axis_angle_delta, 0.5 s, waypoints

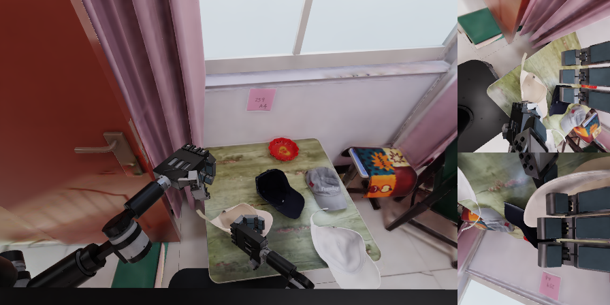R 412 -137 141, 59 -72 -36, -81 -54 -25, 0, tips -114 -75 122, -87 -82 106, -57 -91 105, -34 -107 99. L 436 81 439, -22 -15 -96, 96 12 -23, 55, tips -111 62 134, -117 124 136, -93 143 135, -69 162 127. Base. Camera 43 -2 1076, 66 1 -75, 1 -100 0

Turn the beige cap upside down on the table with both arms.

right position: 0.0 -0.1 -0.3; rotation: 0.62 0.45 -0.64 0.2; thumb: 0.1 0.0 0.0; index: 0.0 0.0 0.0; middle: 0.0 -0.1 0.0; ring: 0.0 0.0 0.0
left position: 0.0 0.0 0.0; gripper: 5.5; thumb: 0.0 0.0 0.0; index: 0.0 0.1 0.0; middle: 0.0 0.0 0.0; ring: 0.0 0.0 0.0
base: 0.0 0.0 0.0
